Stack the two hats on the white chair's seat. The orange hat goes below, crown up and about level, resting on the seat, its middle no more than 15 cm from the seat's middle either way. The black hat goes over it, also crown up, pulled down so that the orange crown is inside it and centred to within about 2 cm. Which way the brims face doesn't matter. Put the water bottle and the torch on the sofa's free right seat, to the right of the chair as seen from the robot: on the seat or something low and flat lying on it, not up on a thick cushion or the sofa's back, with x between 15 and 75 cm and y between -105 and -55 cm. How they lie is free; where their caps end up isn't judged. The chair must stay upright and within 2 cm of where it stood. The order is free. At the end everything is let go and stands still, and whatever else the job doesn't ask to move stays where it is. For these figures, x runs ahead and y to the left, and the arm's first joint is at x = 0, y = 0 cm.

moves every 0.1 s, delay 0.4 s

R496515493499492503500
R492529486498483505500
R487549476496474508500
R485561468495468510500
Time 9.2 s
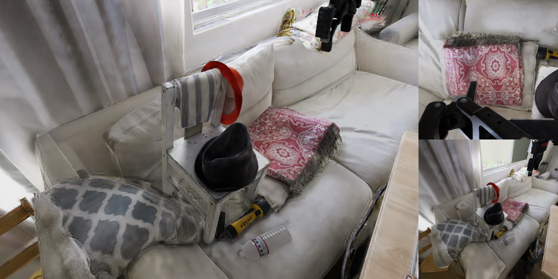C543 R577560392520597510431521431089e646458306

R483571462494465511500
R481576460494464511500
R480580460494466509500
R479582461495468508500
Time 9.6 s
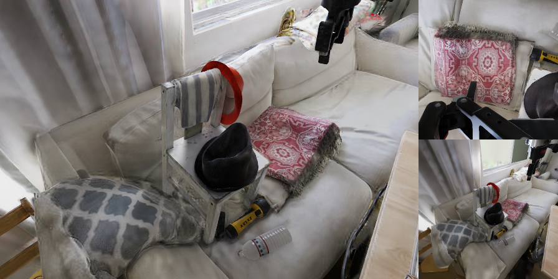C543 R574568389514598512442518420089e646458307

R478584463496471506500
R477585464496473504500
R477587466497476502500
R476589468498478500500
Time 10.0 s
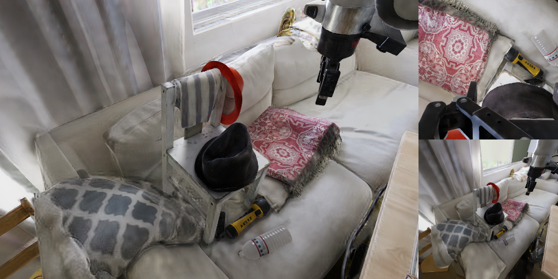C543 R569590378501599510473510404089e644458311

R476591469499481499500
R475594469500483498500
R473595470501485498500
R472597471502485497500
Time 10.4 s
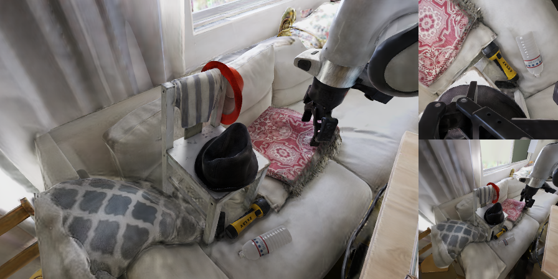C543 R563615364493600506502506400089e623461324

R472598473502486497500
R472599475503487497500
R472598476504488497500
R473598476504489497500
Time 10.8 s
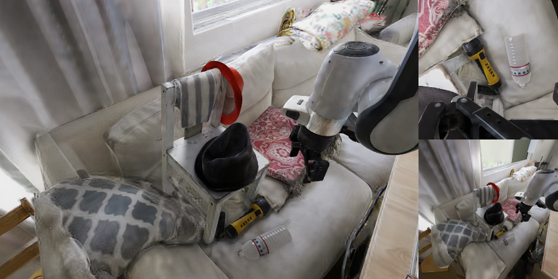C543 R558636354493600505516506401089e600471332

R474589479504490498500
R476580482504491499500
R481556492504495500500
R486535501504498501500
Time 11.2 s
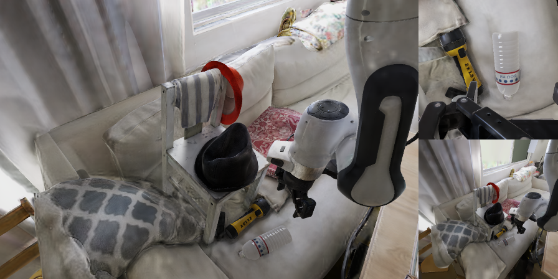C543 R551664342496600504532505405089e574495331

R489517506503500502500
R491507508502501502500
R493503507
R494502506
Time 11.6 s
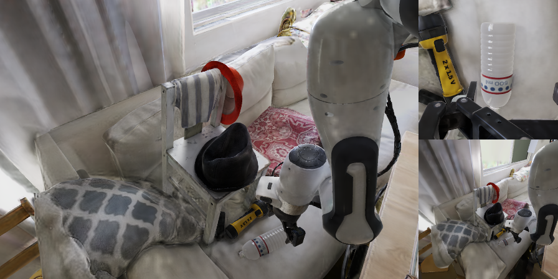C543 R548681336498600505539506408089e564512326

R496502504
R498503502
R500503500
R501502500
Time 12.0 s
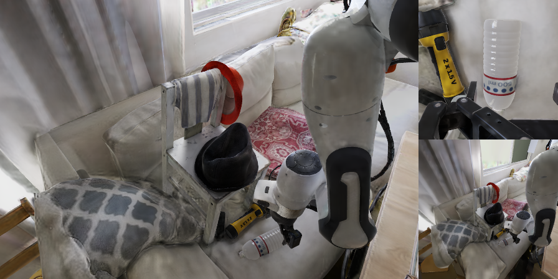C543 R546683337497600507540507409089e563516325

hold
hold
hold
hold
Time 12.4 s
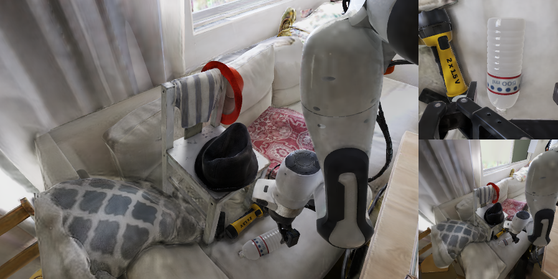C543 R545684338497600507539508408089e562517325

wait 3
R499512501
R499525502
R498546503501500499500
R497564505
R497571505
R497571505
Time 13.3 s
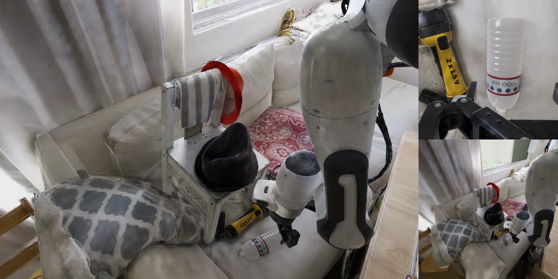C543 R545684338497600507539508408089e562518324

R496559505
R495547504
R494530503
R493517502
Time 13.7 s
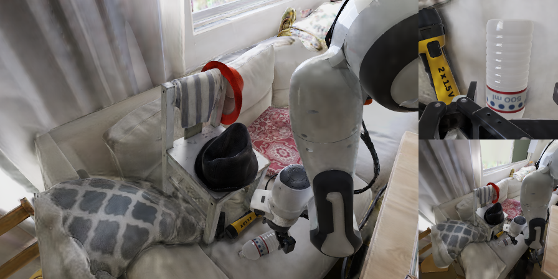C543 R546698339498600508539508408089e560531325

R494508502499500501460
R495503501499500500460
R497501501499500500460
R499501501499500500460
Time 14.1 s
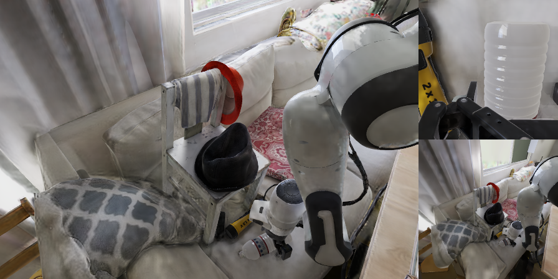C543 R546711340498600509539508408089e559544325

R500502500499500499460
R500502500499500499460
R500502500499500499460
R500502500499500499460
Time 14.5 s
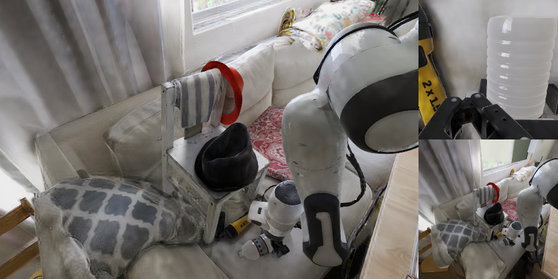C543 R544712340497600509539509408066e559545325

hold
hold
hold
hold
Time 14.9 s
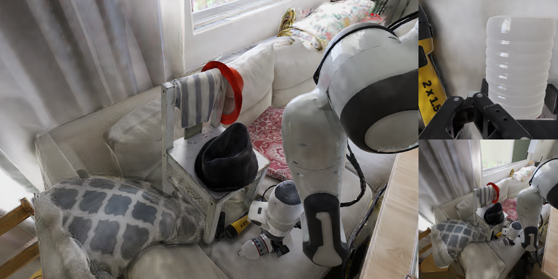C543 R544712340497600509539509408064e559545325

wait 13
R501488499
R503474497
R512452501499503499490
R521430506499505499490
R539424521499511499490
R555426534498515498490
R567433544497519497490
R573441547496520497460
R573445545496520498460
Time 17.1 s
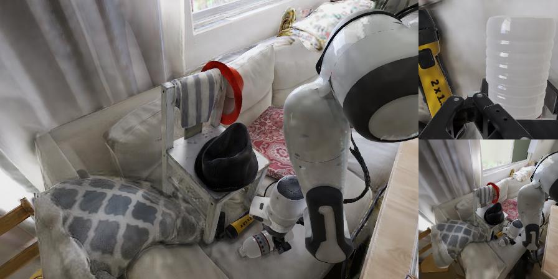C543 R546705341497600509537509407064e560539327

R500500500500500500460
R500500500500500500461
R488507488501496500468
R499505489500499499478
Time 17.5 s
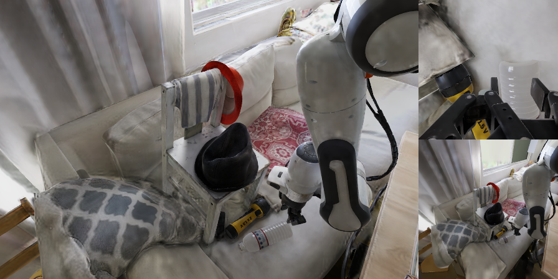C543 R563690357502600509518509402042e564525338

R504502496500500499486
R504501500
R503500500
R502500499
